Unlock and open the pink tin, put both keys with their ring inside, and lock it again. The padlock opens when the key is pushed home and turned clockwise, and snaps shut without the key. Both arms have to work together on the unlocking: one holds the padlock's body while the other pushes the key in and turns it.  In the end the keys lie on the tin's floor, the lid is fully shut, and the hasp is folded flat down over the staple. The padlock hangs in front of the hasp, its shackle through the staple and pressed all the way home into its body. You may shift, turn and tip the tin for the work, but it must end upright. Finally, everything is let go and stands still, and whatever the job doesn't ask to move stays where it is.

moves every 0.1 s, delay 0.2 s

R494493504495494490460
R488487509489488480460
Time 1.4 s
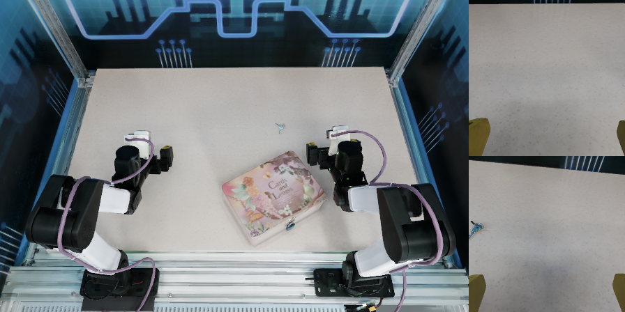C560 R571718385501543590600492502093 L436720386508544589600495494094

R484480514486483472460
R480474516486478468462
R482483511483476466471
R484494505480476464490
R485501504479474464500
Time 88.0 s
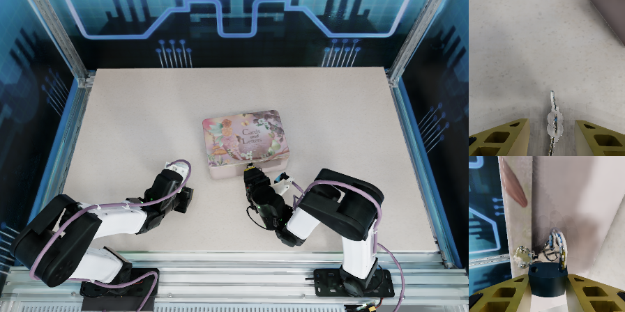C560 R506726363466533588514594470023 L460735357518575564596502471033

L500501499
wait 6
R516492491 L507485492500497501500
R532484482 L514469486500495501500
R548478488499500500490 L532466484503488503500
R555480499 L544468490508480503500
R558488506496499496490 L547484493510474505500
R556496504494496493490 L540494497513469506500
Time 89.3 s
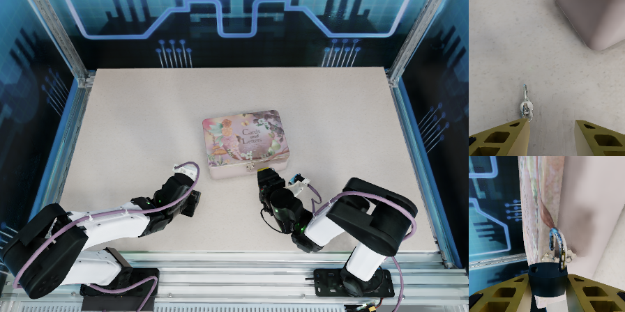C560 R520715361467527590507596474023 L473728351517575564595504470033

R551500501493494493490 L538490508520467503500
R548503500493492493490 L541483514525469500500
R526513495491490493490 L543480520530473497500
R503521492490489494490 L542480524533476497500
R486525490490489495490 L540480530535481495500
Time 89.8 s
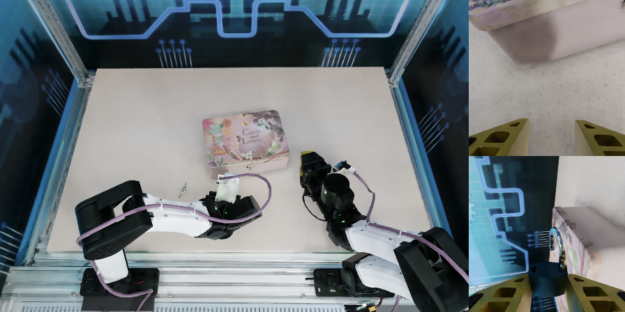C560 R548705366475523594506597478023 L497729351495564577599512496033

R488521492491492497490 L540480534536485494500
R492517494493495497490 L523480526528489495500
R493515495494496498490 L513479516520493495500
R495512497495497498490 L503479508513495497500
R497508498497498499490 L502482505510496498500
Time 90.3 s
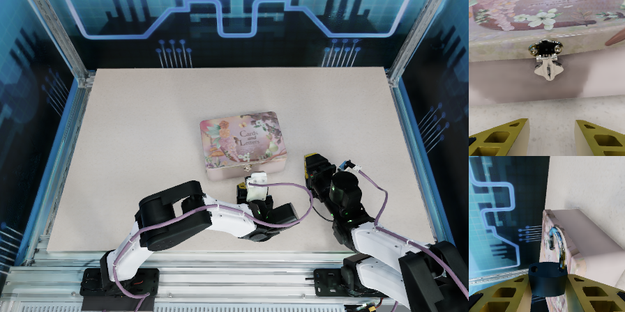C560 R546709364468530590511595472023 L511729360485539591599506513033

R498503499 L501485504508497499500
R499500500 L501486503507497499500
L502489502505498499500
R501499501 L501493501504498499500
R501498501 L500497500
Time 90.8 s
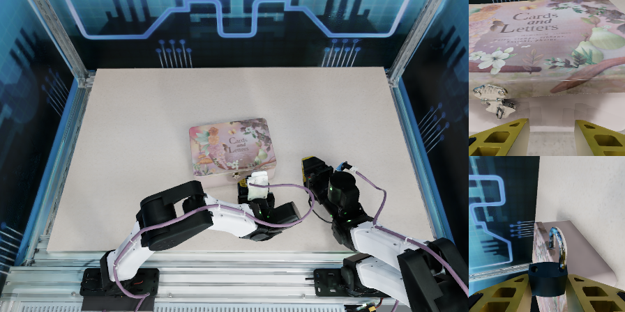C560 R545711363466533588513594469023 L511725362484533593599504516033

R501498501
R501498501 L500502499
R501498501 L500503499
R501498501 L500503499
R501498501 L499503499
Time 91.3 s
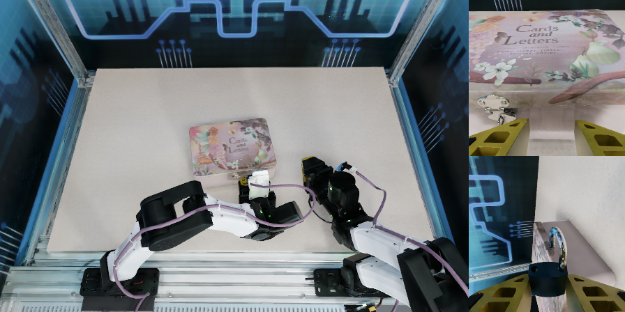C560 R545711363466533588513594469023 L512723362483531594598502517033

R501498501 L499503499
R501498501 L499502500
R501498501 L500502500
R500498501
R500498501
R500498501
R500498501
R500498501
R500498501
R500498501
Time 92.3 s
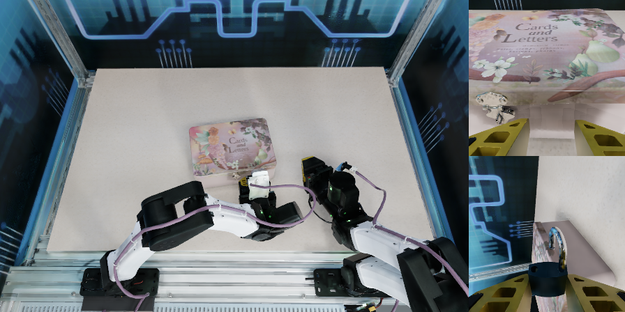C560 R545711363466533588513594469023 L512724362483531594598502517033

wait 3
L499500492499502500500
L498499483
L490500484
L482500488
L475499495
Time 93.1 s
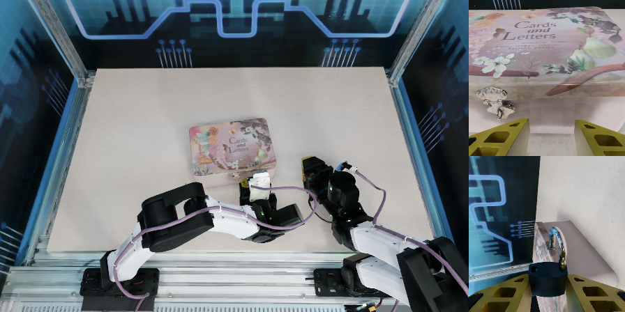C560 R545711363466533588513594470023 L513724359485531594599503515033

L484491499501500497500
L490486501502500494500
L492485503502500493500
L489487503501500494500
L489488503501500494500
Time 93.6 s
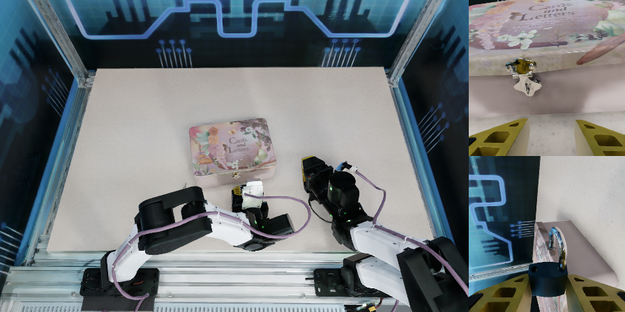C560 R545711363466533588513594470023 L506728356484532594599508514033

L489488504501499494500
L490488504501499495500
L492488504501500495500
L493488504501500495500
L495488504501500495500
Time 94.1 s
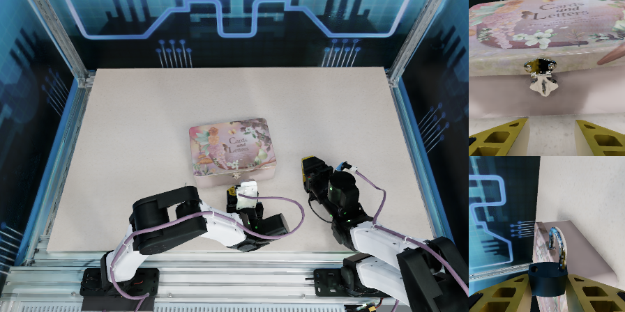C560 R545711363466533588513594470023 L503728356484532594599508514033

L498488504501500495500
L498488503501499495500
L497488503501499495500
L497488503501499495500
L497490503501499496500
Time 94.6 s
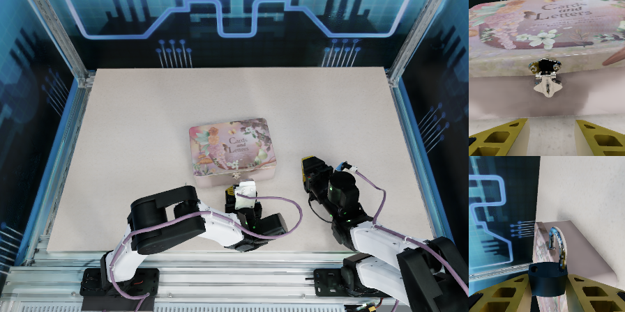C560 R545711363466533588513594470023 L502727356485532594599507514033

L498494502
hold
hold
hold
hold
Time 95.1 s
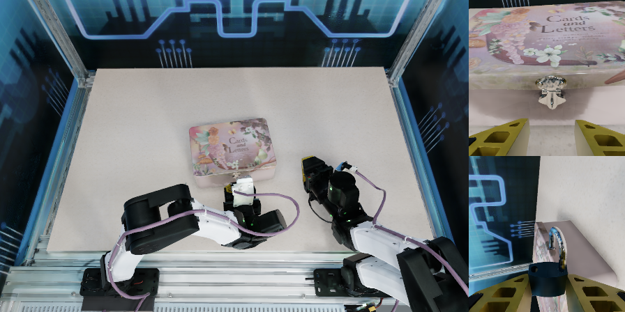C560 R545711363466533588513594470023 L502725357485531594599503515033

hold
L499501505
L498502509
L497503512
L499502510
L501502509
L502502508
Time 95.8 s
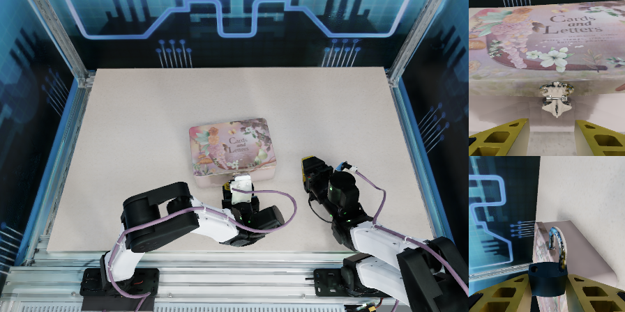C560 R545711363466533588513594470023 L500725360484531594599503516033

L501503506
L501504507
L501505507
L500506506
L500506503
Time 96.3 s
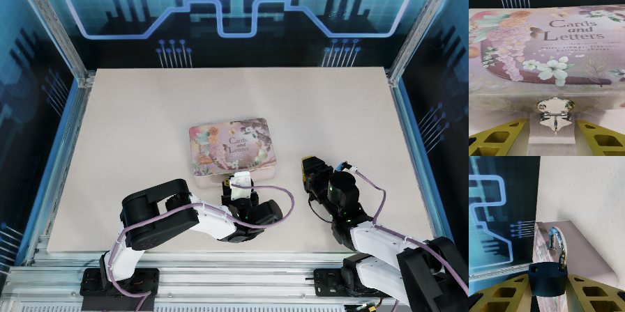C560 R545711363466533588513594470023 L500725362485531594599502515033

L501507501
L501507501
L500506501
L500507500
L500507500
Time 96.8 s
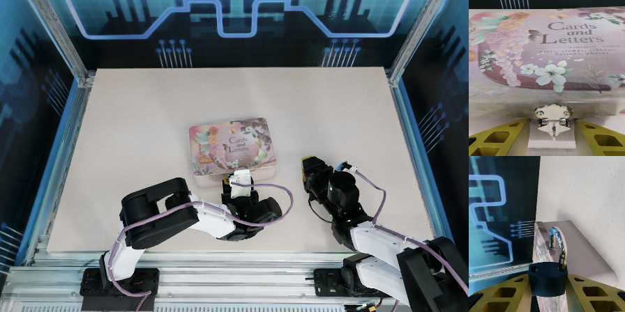C560 R545711363466533588513594470023 L500724363485531594599502515033

L499507500
L499507500
L499506500
L499503500
hold
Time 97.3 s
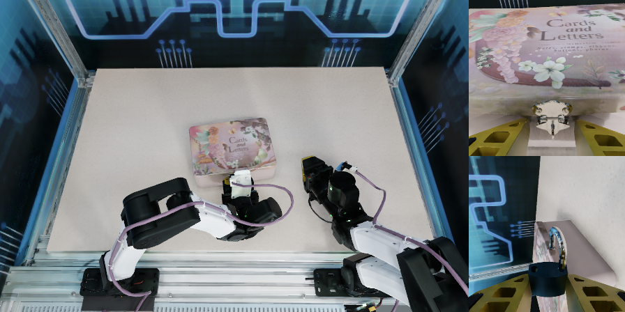C560 R545711363466533588513594470023 L500726363485531594599503515033

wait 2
L500500500500499500495
L500500500500499500495
L500500500500499500495
L500499500500499500495
L500499500500499500495
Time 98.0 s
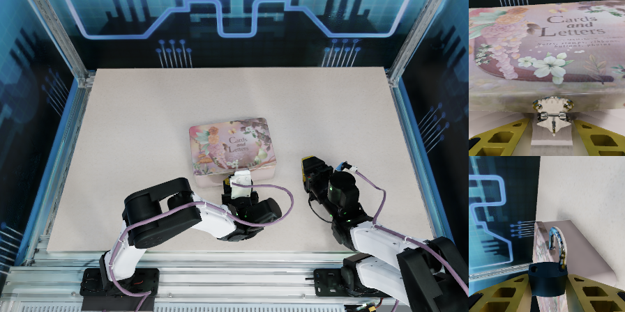C560 R545711363466533588513594470023 L500726363485532594599503515028

L500499500500499500495
L501499500500500500495
L501499500500500500495
L501499500500500500495
L501499500501500500495
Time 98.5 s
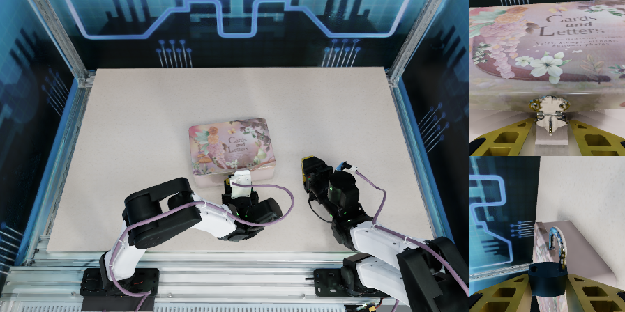C560 R545711363466533588513594470023 L500726363485532594599503515023

L501499500501500500509
hold
hold
hold
L500499499494500499500
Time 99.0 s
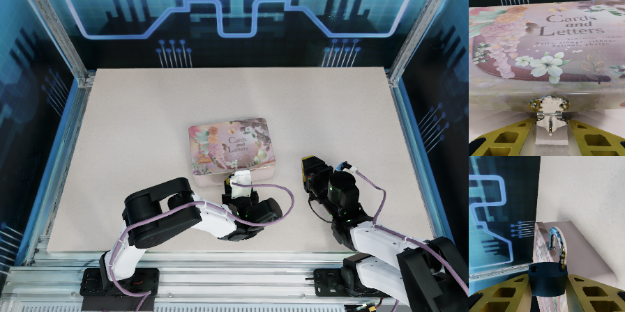C560 R545711363466533588513594470023 L500726363484532593599503515023

L501500498488500498500
L501499497482500497500
L499500496478501496500
L497500493475501495500
L497500492473501495500
L497500491473501495500
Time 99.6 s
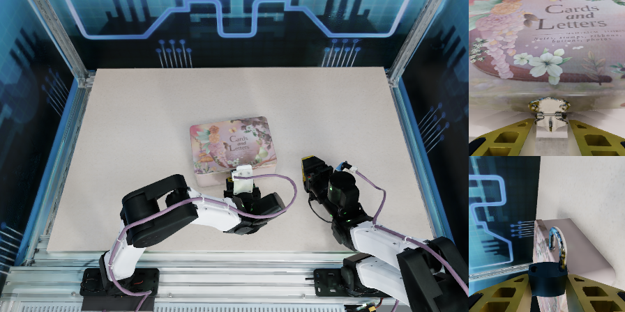C560 R545711363466533588513594470023 L501727364484545588599504516023

L497500490473501495500
L496499488473501495500
L496499487472501495500
L496497487475501495500
L496494486477501495500
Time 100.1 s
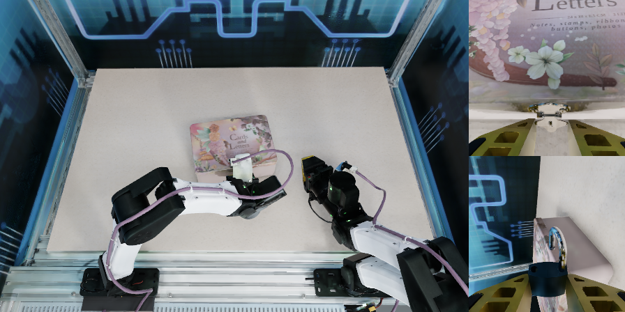C560 R545711363466533588513594470023 L502726364486568572599504515023

L496488487483501496500
L495482488488501497500
L495469492492501498500
L495456496495500498500
L495444503498500498500
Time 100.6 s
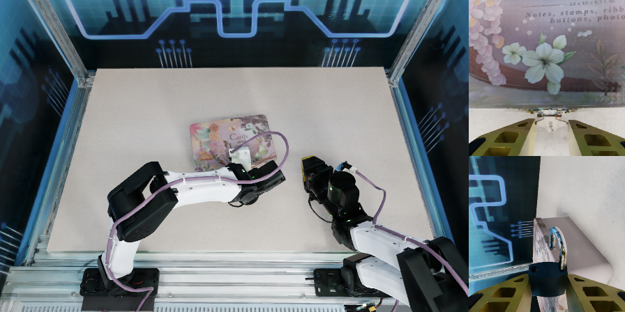C560 R545711363466533588513594470023 L502726363488580559599504515023

L494438508
L493439512
L492440514501501498500
L491443516502501498500
L491444517502502498500
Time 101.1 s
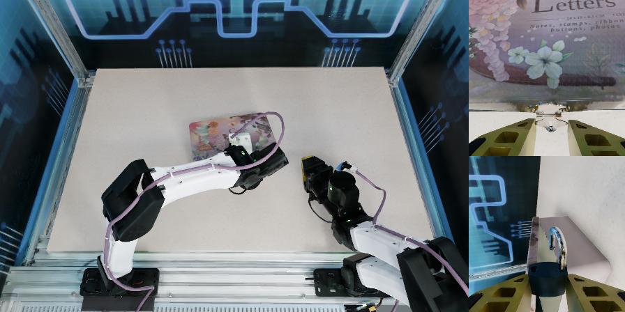C560 R545711363466533588513594470023 L502711367487581558599505516023

L491445520502502498500
L490447522502502498500
L490452525502502499500
L491458526502502500500
L492465530503502501500
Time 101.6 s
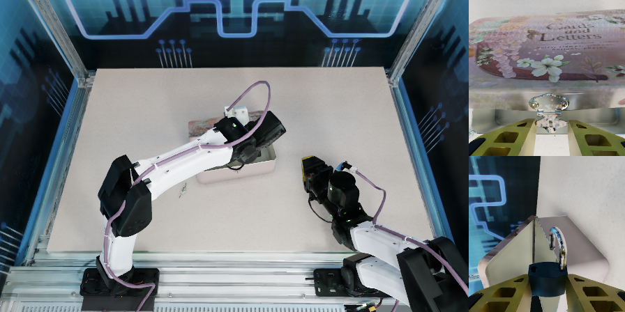C560 R545711363466533588513594470023 L499693377488579560599502517024

L493471531503503502500
L494479521502503501500
L496484511502503501500
L499487502
L501488500
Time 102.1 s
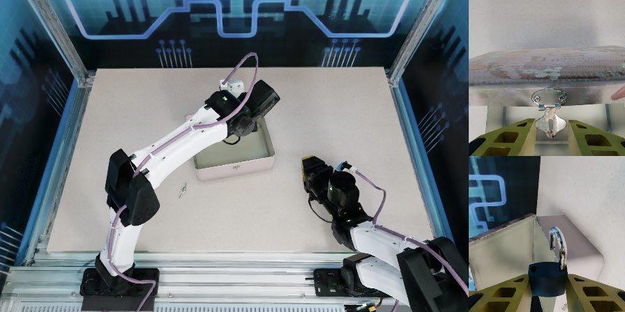C560 R545711363466533588513594470023 L497686387487578561599504517024

L501488500
L501489501
L501490501
L502491501
L501492500
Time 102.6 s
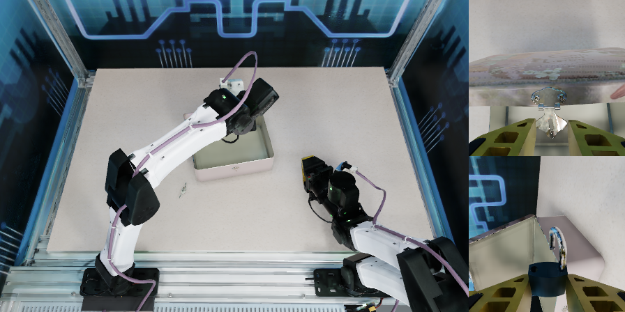C560 R545711363466533588513594470023 L497685387487578561599505515024

L501493500
L501494500
L501494500
L501494500
L501494500
L501495500
L500495500
L500495500
L500495500
L500495500
L500496500
L500496500
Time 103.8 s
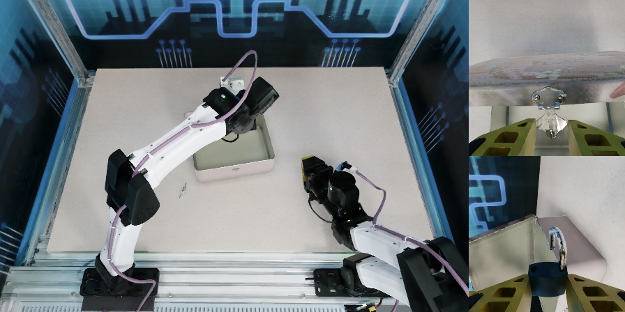C560 R545711363466533588513594470023 L497684387487578562599505514024

L500498501
L501499501
hold
hold
hold
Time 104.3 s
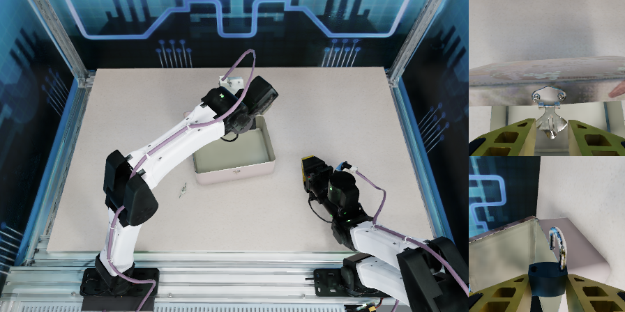C560 R545711363466533588513594470023 L497683387488578562599504514024

L501500501500499499514
L501501501500499500510
L499502500500499500505
L497508498498500502500
L497510497497500503500
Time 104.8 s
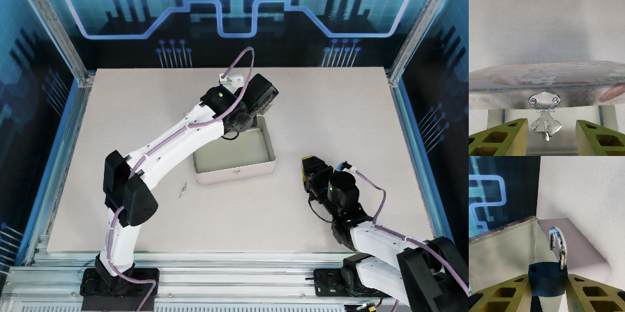C560 R545711363466533588513594470023 L498681388491576564599500514034

L496511497497500503500
L496512497497500503500
L497511497497500503500
L498507498498500502500
L499503499
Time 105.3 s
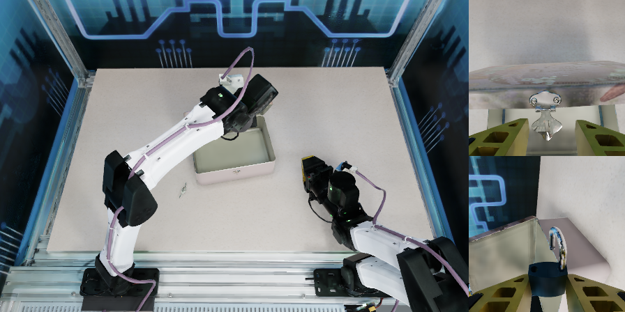C560 R545711363466533588513594470023 L497682388490577563599502514034

L499503499
L499503499
L499503499
L499503499
L499503499
L499503500
L499502500
L500502500
L500502500
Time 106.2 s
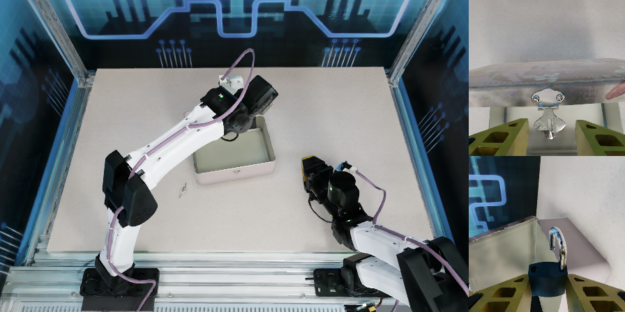C560 R545711363466533588513594470023 L497682387489577563599502514034

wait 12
L501496487
L502491473
L502486463499501501500
L497489455499503500500
L489491454499505499500
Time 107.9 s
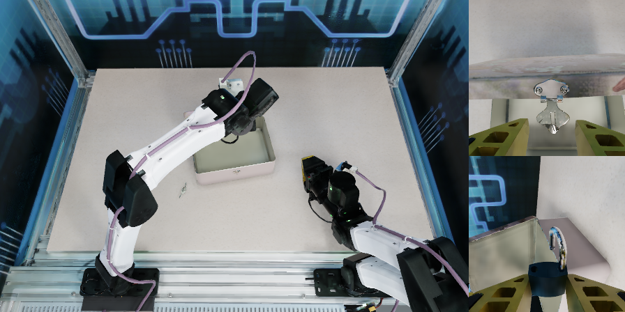C560 R545711363466533588513594470023 L498685383487579560599505515034

L482497457499505499500
L485502464499506497500
L490508468499508495500
L493513470498509494500
L493514472498510493500
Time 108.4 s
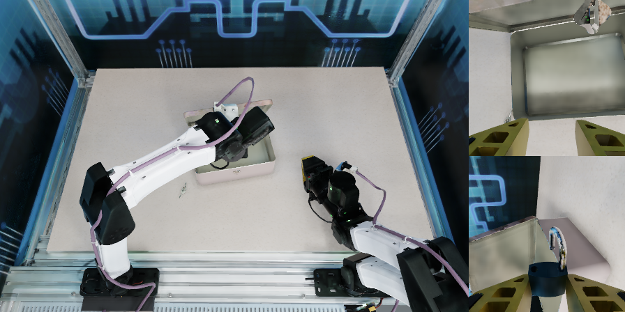C560 R545711363466533588513594470023 L490690366485582556599512508034

L494515474498512492500
L494515476498513492500
L494517479498515492500
L494519482499516492500
L493520484499516492500
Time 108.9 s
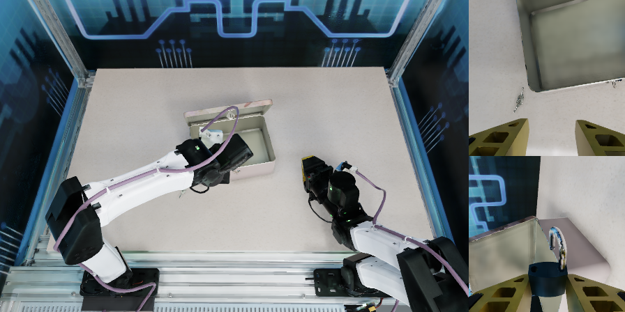C560 R545711363466533588513594470023 L480701355490585551599512499034

L492521489499516492500
L491521495500516492500
L490521498500517492500
L490521502501518491500
L492520506502519490500
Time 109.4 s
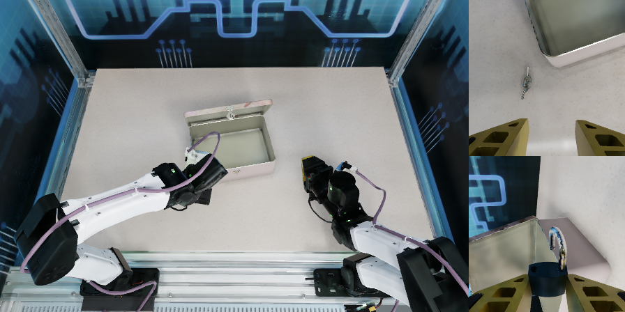C560 R545711363466533588513594470023 L470715347497589546598511485034

L495518508503519490500
L504508509504517491500
L508503512505516491500
L509500515506514491500
L505501515506513492500
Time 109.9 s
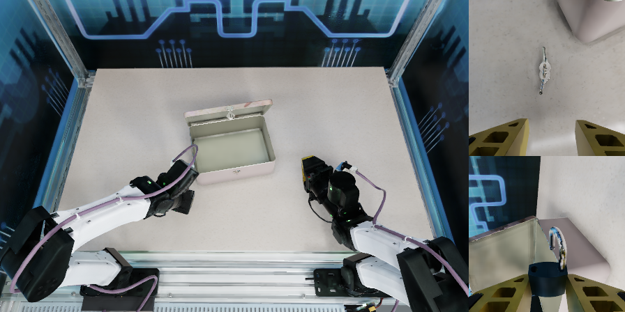C560 R545711363466533588513594470023 L461726347505591542596507472034

L506500513506512492500
L508498512506511493500
L509497511505510493500
L509496511505509493500
L508497510504509494500
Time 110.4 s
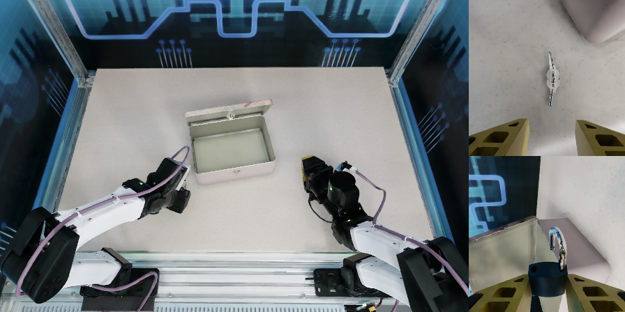C560 R545711363466533588513594470023 L458730350510590542594505466034

L507499509504508494500
L507500508504508495500
L508499507503507495500
L510497506503507495500
L512495506503506495500
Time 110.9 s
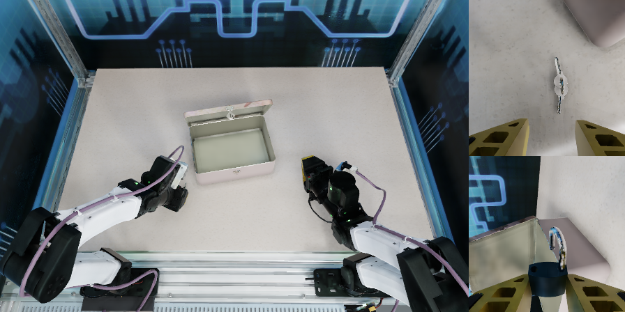C560 R545711363466533588513594470023 L456731351513589543593504463034

L511495505503505495500
L511495505503505496500
L511495505503505496500
L509495504503504496500
L507497503502503497500
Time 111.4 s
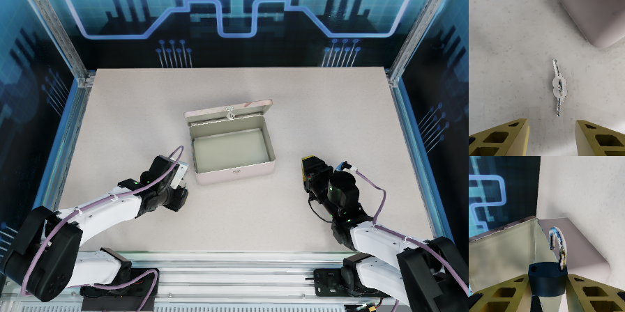C560 R545711363466533588513594470023 L457731352515589543592503461034

L504498502
hold
hold
hold
hold
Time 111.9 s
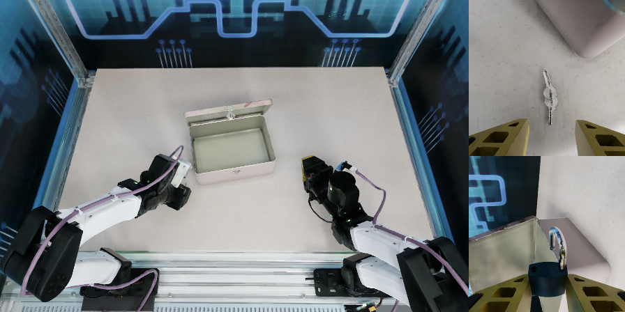C560 R545711363466533588513594470023 L459730353519587545591501458034

L501508504499498501500
L503513509498497501500
L504513509498497501500
L505509512499497500500
L507503515502497499500
L508502516502496499500
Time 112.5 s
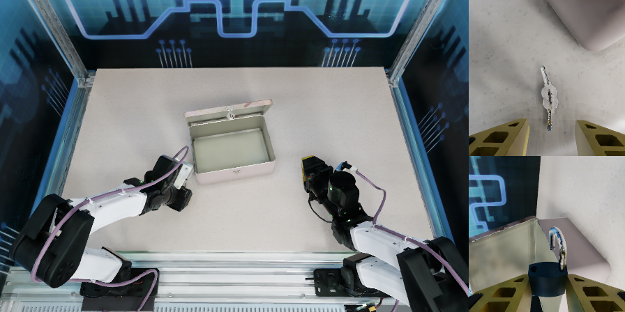C560 R545711363466533588513594470023 L459736353517590540591502458034

L508499516502496499500
L506498515503496498500
L503501511502496499500
L502501508502497500500
L501504505501497500500
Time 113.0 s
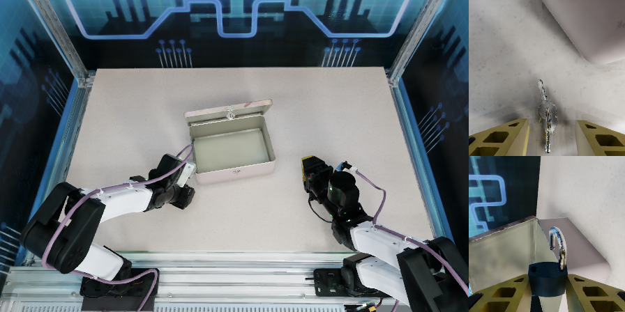C560 R545711363466533588513594470023 L461738356518589541591501459034

L500507503500497501500
L498508501499497501500
L497508499498497502500
L496508497497497502500
L495508495497497502500
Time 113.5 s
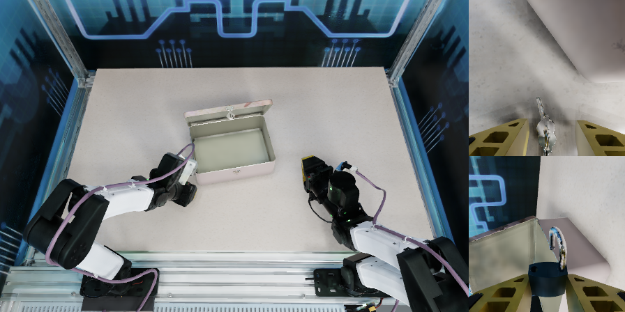C560 R545711363466533588513594470023 L462738358519588544591500459034

L495508495497497502500
L495508494497497503500
L495508494497497503500
L494508494496498503500
L494508493496498503500
